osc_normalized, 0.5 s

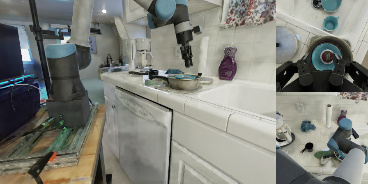R 592 7 126, 19 -14 -97, -64 -77 -1, 56. Camera 232 -642 184, 14 95 -28, 99 -15 -2

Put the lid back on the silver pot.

[0.568, 0.446, -0.106, 0.167, 0.176, -0.193, -0.31]
